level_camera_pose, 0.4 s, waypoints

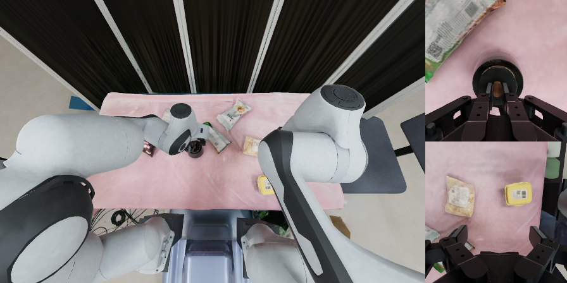R 222 550 167, 0 100 -2, -4 -2 -100, 85. L -112 765 292, 0 100 1, -11 1 -99, 12. Camera 851, -1 93 38, 100 1 0
R555638292500600498496498400085 L472691323500600501489501401012

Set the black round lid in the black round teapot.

L472694323500600500489500401000
